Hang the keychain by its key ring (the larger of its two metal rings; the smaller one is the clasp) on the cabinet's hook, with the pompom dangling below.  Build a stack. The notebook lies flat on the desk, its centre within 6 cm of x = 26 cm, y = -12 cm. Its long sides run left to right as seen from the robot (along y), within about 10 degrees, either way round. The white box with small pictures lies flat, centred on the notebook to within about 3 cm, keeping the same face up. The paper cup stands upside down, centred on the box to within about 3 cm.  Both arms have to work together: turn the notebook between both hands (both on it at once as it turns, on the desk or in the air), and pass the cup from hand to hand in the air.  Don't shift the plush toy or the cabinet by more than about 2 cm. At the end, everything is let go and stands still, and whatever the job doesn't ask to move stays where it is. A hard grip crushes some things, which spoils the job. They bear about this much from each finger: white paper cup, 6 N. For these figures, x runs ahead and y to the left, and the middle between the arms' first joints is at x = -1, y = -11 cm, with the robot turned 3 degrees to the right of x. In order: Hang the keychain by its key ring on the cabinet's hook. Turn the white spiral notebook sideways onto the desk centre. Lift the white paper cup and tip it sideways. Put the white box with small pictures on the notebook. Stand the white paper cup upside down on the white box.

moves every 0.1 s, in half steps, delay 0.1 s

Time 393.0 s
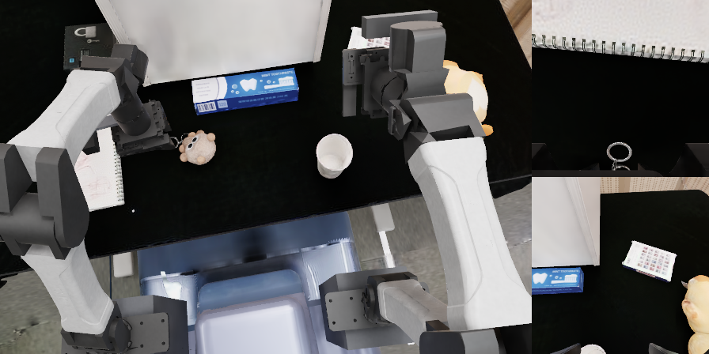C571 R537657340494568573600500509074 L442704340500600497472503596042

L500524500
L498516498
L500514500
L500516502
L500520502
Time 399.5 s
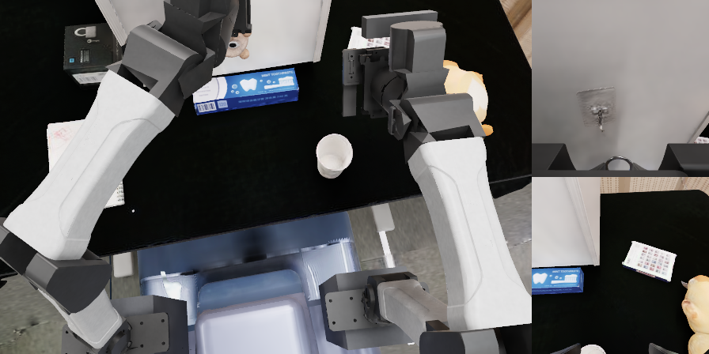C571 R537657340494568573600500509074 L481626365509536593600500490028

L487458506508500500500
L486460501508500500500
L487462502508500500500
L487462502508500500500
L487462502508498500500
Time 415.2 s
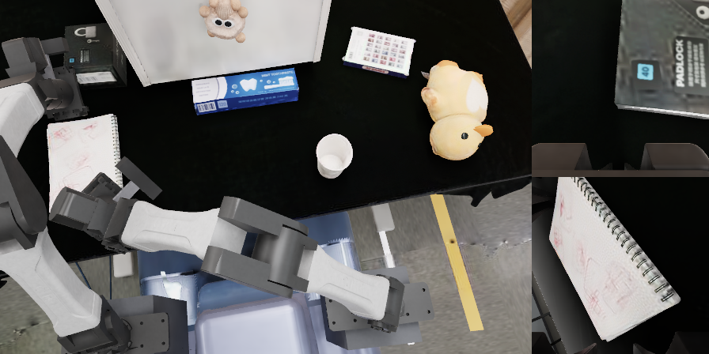C571 R397702301447570547554571455039 L390708360490585551598499520013

R504504501
R502504500
hold
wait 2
L501500494
R499500504 L504500489496500499500
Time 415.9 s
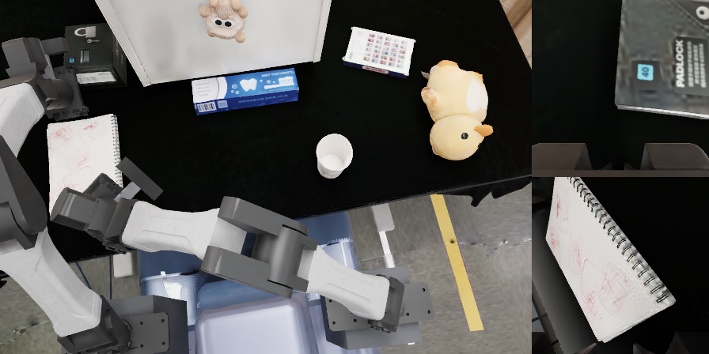C571 R398703301448571547555570455039 L390708360490585551598499520013

R499498506 L505500483
R499498506 L506500479494500499500
R499498508 L508504471492500499500
R496496511 L509506465488500498500
R499492526504504503500 L510512459486500497500
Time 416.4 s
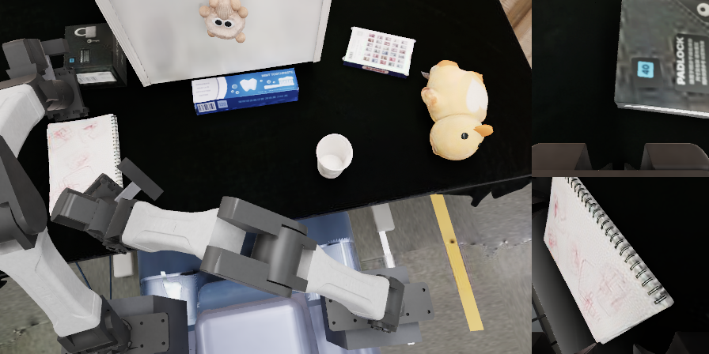C571 R398704301448572547555570454039 L390708359490585551598499520013

R500488541506508503500 L509516455484500497500
R508482565509516504500 L509522453482500497500
R514474586515522505500 L509526453482498497500
R510476577513520505500 L509526455482498497500
R509470573515520505500 L509528455480498496500
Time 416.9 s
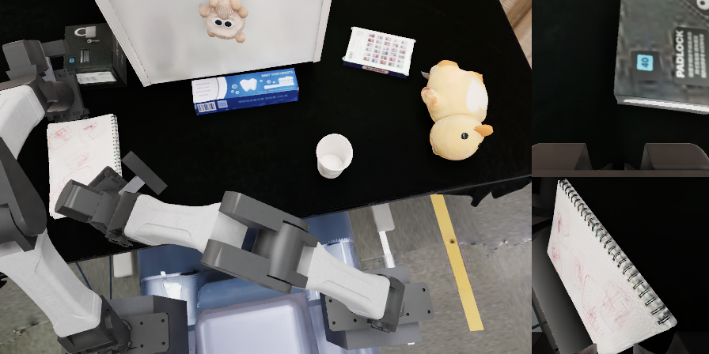C571 R399704306450571549554570453039 L390708358490586550598499520013

R513464584517526505500 L509530453480498496500
R517460595519530506500 L507532452478498496500
R517460595522530504500 L509532453478498496500
R515448594521528506500 L507520454480498496500
R514434596521530508500 L506508456482498497500
R514424596521530508500 L506498458482498497500
R512414596521530508500 L505486460482498497500
R510414598522530510500 L505488462484498497500
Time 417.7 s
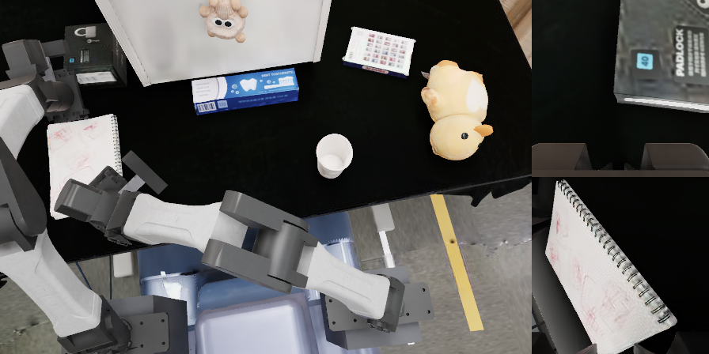C571 R400704306451573548555569453039 L391708358491587549598499520013

R508414599524530515500 L504490468488498498500
R506414599526530515500 L504492470490498498500
R506414599526530515500 L504492470490498498500
R506414599524530515500 L504494470490498498500
R506414599524530515500 L504492470490498498500
R506412599525530517500 L504494470488498498500
R506414599525530517500 L504494470490498498500
R516422597524524515500 L508500467488494498500
R527428593522520514500 L515510464486490497500
R547426586520512512500 L524506460482482497500
R566422582519504510500 L533502453479474494500
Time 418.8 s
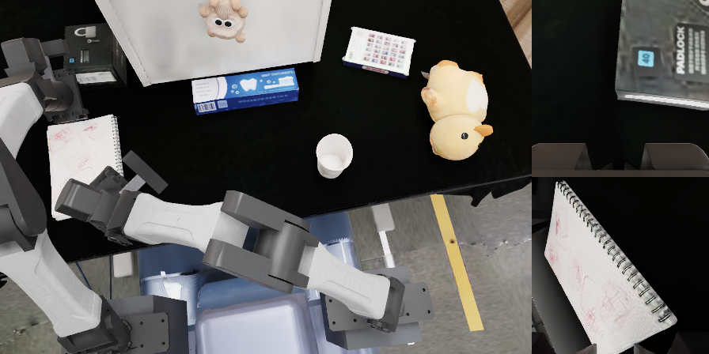C571 R401704305451573548556569453040 L391707357490587548598499522013

R588420576515496505500 L543498445473466491500
R595416569515488505500 L555494445474462489500
R593412566517484505500 L565490447474460487500
R588408563517480507500 L570486450476460485500
R580406560519476510500 L574482453477460483500
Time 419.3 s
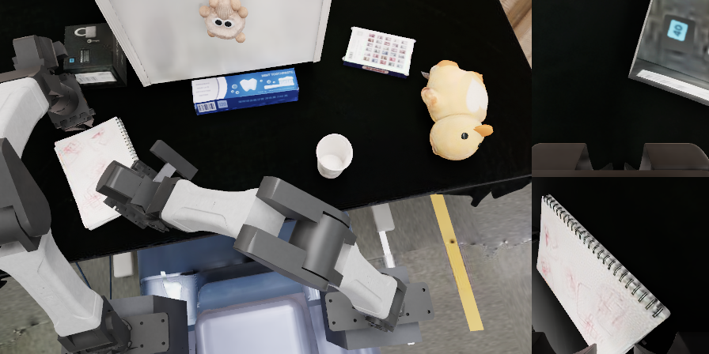C571 R418704304448578535567563459040 L395707350484593534590500544012

R575402557518474512500 L578478456479460480500
R571400554520472514500 L583474459482462478500
R564398549520468514500 L587474459484462475500
R559398542519464516500 L593470461485462473500
R555400535519462518500 L598464464487462471500
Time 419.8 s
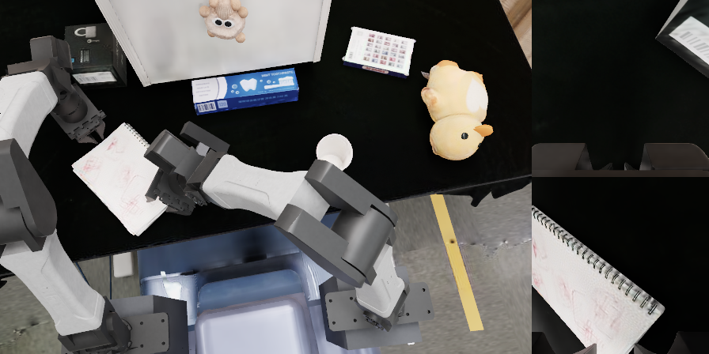C571 R438704306448584518578555471040 L402706341483597515574503567012

R551404530519458520500 L602458464493460472500
R550406526519456520500 L606454467499460473500
R549412519516454521500 L609450462501460474500
R546414515516452521500 L608450455501458472500
R542418516516450523500 L606454457501458472500
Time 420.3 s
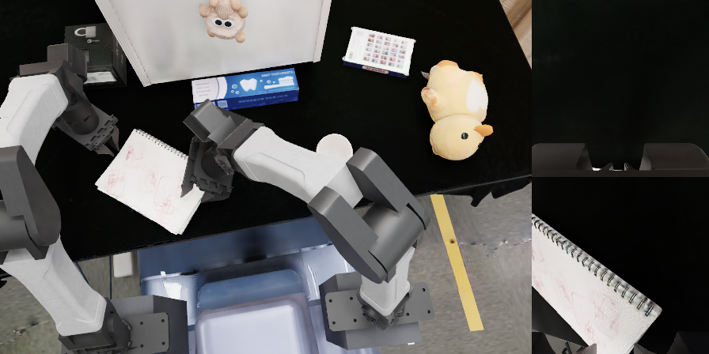C571 R456700308449586502585551487040 L413704333487599504553504585012

R537416519518450526500 L604456456501456474500
R536420523518450526500 L593458462504454478500
R543436520516452521500 L580460464503450484500
R544448525517452519500 L574462463503450486500
R544460527517454517500 L574464461503450486500
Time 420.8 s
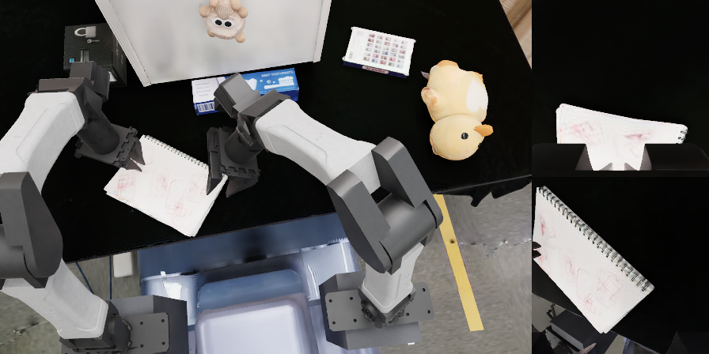C571 R469694308447584486584554507039 L429701323498600498528503596012

R543474531517456515500 L575468459502448488500
R545486531516458513500 L574470461502448488500
R539496532518462512500 L569476468504452489500
R534502533518464512500 L562484471504454489500
R525506529519470510500 L552490481504462491500
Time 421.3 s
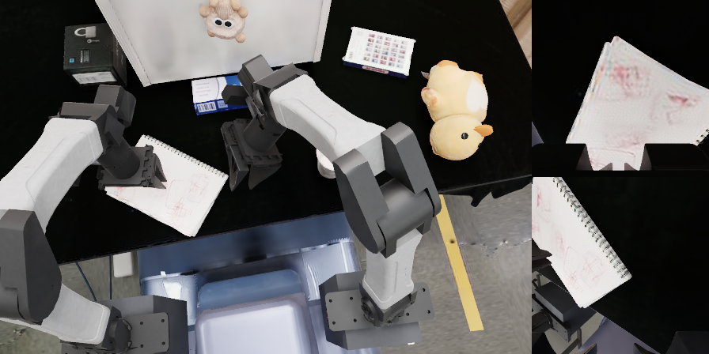C571 R480693310450583474579556526039 L442700313503600495500505600012

R517506528517476509500 L545492488505468493500
R508508524515484509500 L531496498505480493500
R500508522513490508500 L520500504507488495500
R498510520511494506500 L511500506507494497500
R499514518509498504500 L508502501504496499500
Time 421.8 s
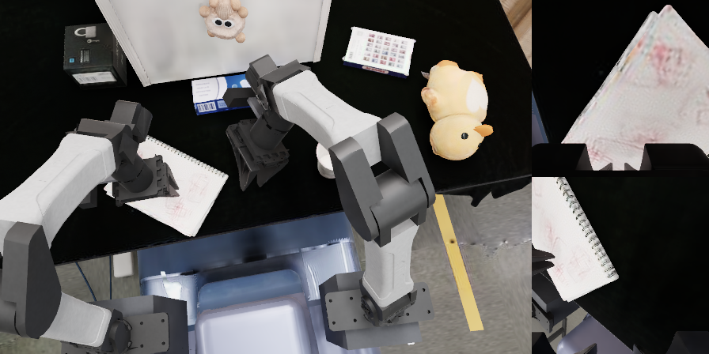C571 R484697312451583471574556537039 L447704310505600496485505599012

R505516517508498500500 L500504500504498501500
R514518515507500495500 L494506499503500505500
R521520516510500492500 L486504499502500509500
R527520519510500490500 L477504502502498513500
R531518520512500488500 L469504502503498517500
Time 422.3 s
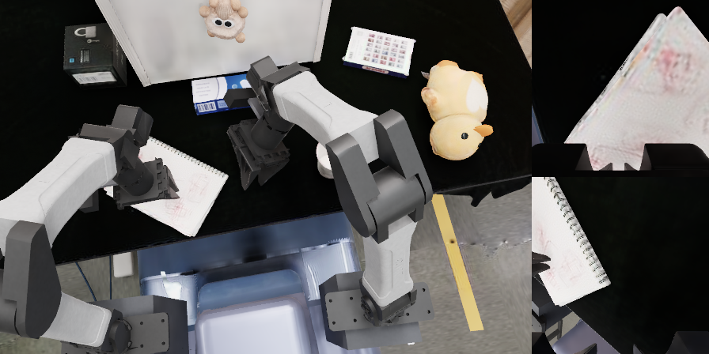C571 R485700313453584473574555538039 L446706310504600496483505598012

R535516521513498486500 L465504500503498519500
R539510522513498486500 L460500498503498519500
R541504522512498488500 L452496497503498519500
R531500518510498492500 L451494499503498519500
R532476514507498495500 L446476496503498519500
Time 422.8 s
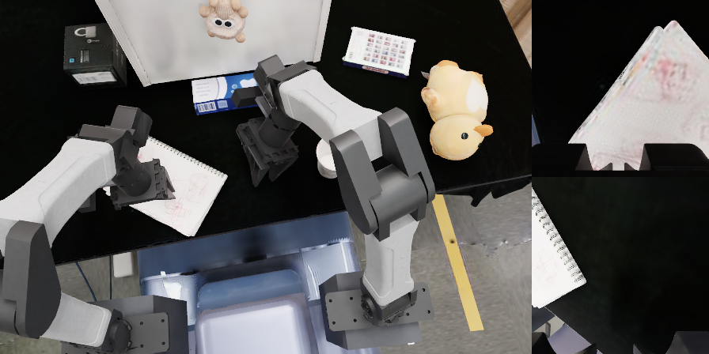C571 R490703316459588476578548541039 L444706310500600496483504598012

R532454512507498497500 L444456494501500516500
R521458518510498500500 L454456497503500515500
R506464532518498503500 L477458516511504508500
R496468530519498506500 L493462525515506505500
R497468526517498505500 L496464524514504503500
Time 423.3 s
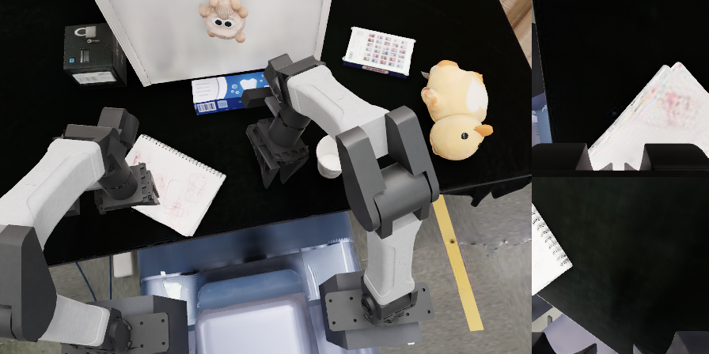C571 R495702314462588472580547538039 L437705307493599491480507598012

R497468526517498505500 L496466522514504503500
R497468526517500505500 L498466522512504500500
R498470522516500503500 L499470518510504500500
R497478516512500502500 L498482512506502501500
R499490508506500501500 L498494502
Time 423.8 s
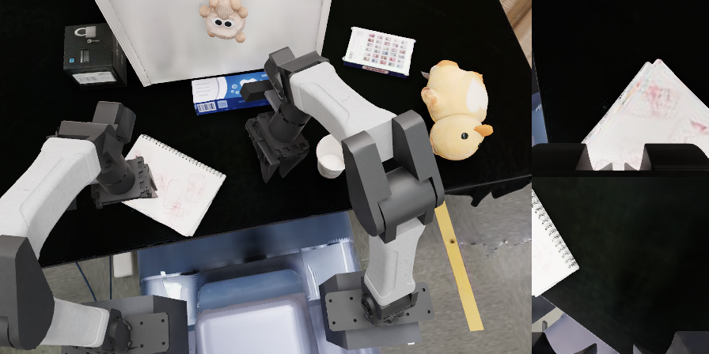C571 R495698317461589477579546542039 L436701309493600497482502598012

hold
hold
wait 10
R481502490498512500500 L485494514500510500500
R461502480498524500500 L473490525500520500500
R446502472498534500500 L463488536500530500500
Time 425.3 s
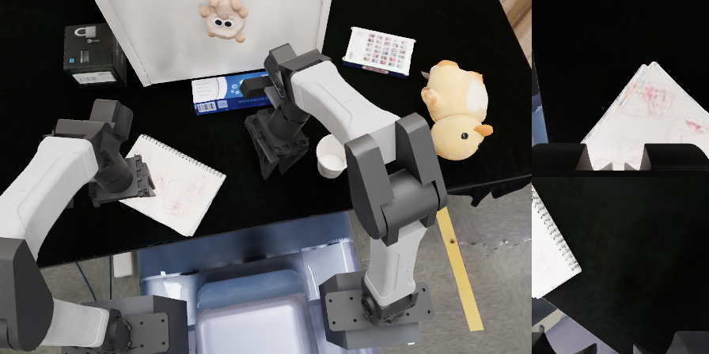C571 R494698318460589481579545541039 L435700311492600498483501599012

R436498460494538499500 L461498533496538501500
R435496457492542499500 L460508527492542500500
R436498460490546498500 L461510525492544500500
R438500460490548498500 L460512527492544500500
R438500460490548498500 L462516527492546500500
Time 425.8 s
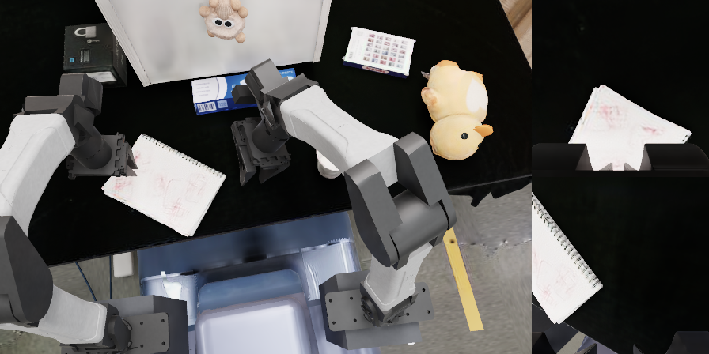C571 R483698314455589492585546525039 L426695320492600503502497600012

R440500460489548496500 L462524527492546500500
R440502462489548496500 L462528527490544500500
R460504472491536496500 L475528514490534498500
R466504475493534497500 L479528514492530499500
R468504478494532497500 L481528513492528499500
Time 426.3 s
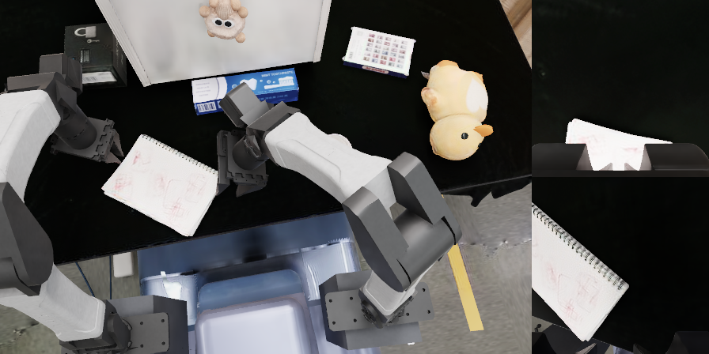C571 R472697309454589501589546503039 L418696326491600504524498597012

R464504477496530499500 L481530517492528499500
R473504479494522499500 L486528508493520497500
R479504482494520497500 L491528506493518497500
R481504484496518497500 L492528509494516497500
R477504481498516500500 L492528511494516497500
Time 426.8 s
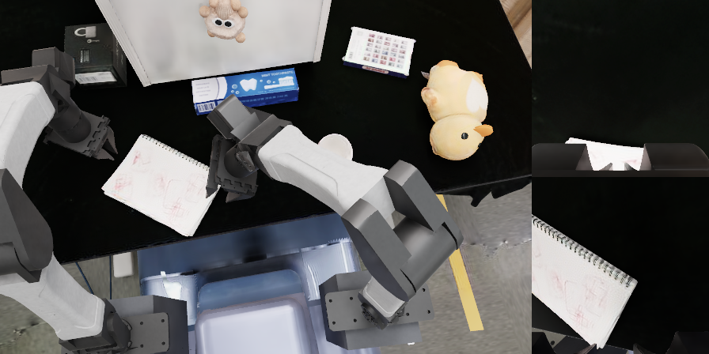C571 R467698307455589506589545490039 L414697329491600504536500593012

R479504482498516500500 L492530509493514497500
R481504482498516500500 L492528511494514497500
R481504482498516500500 L494528511494514497500
R485504483498514500500 L496528509495512495500
R490504486496510499500 L499526506495508495500
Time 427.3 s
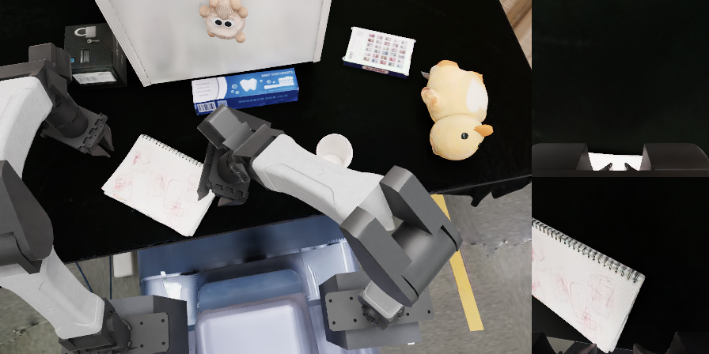C571 R463698305455589510587546483039 L412698331491600504542500591012

R494504489498506500500 L502526502495506495500
R496504489 L504524503495504495500
R496504489 L506524503494504497500
R496504489 L506524503494502497500
R496504489 L506526501495502495500
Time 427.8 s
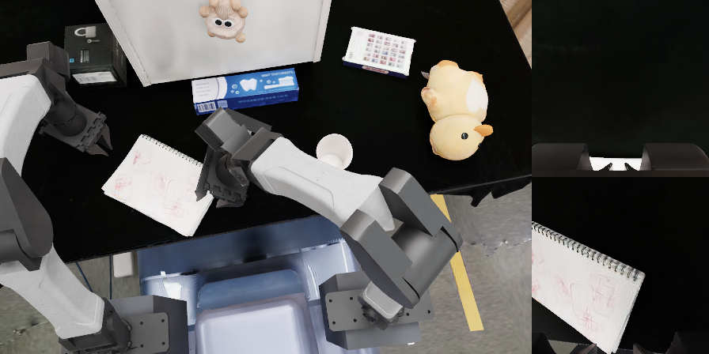C571 R463698305456589511587545481039 L411699332491600504544500590012

R497502493 L506522499494502497500
L506512501
L504506501
L504502503
hold
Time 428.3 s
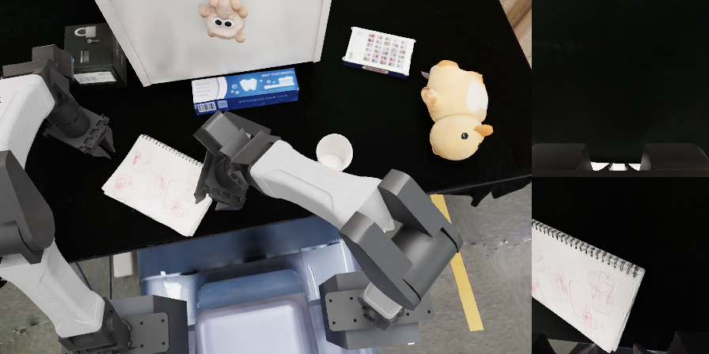C571 R462698304456589511587545480039 L411702331492600501545502589012

hold
hold
R498510502 L504510501
R495518503 L506518499
R496522501 L507522495498502500500
R500528498 L507524487
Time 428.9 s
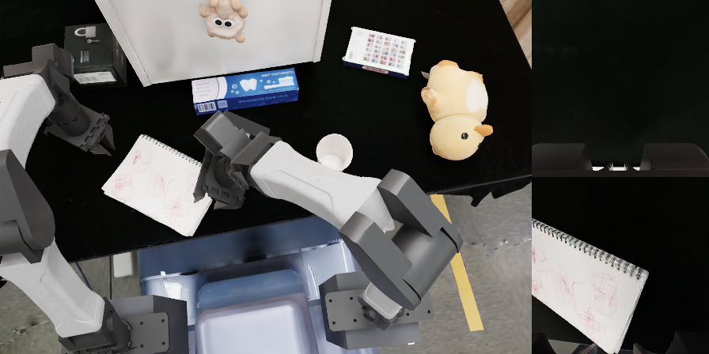C571 R461698304454588513586547481039 L411702333492600504545500589012

R500534498495502495500 L508528481494500499500
R503536496495502495500 L508530479492500499500
R503540496493502493500 L508530477492500499500
R505544497493500493500 L510530478492500499500
R503544496493500493500 L510528478492500499500
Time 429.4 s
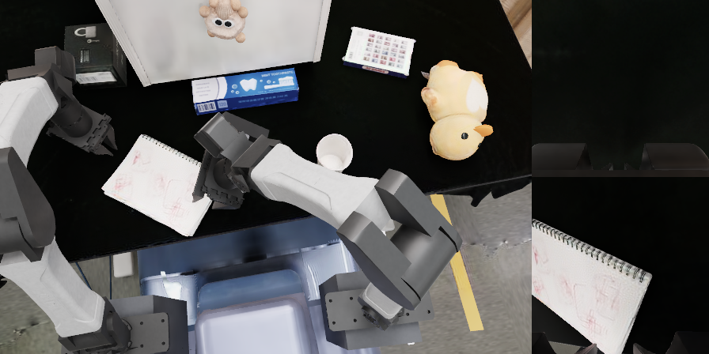C571 R461699305453587514585549481039 L411705334492600505545499589012

R505538497493500493500 L510524478492500499500
R505534495493500493500 L508518479492500499500
R505530495493500493500 L508516479492500499500
R505528497493500493500 L510514479492500499500
R505528497493500493500 L510514479492500499500
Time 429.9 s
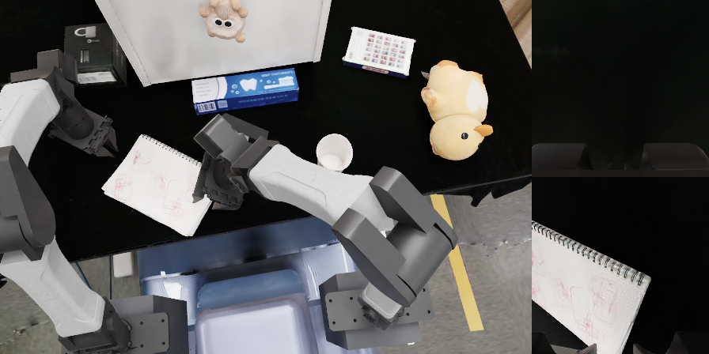C571 R460701305453587514585549481039 L411706334492600505545499589012

R505528497493500493500 L507512483
R505522497495500495500 L504508489
R502510498 L501502494
hold
hold
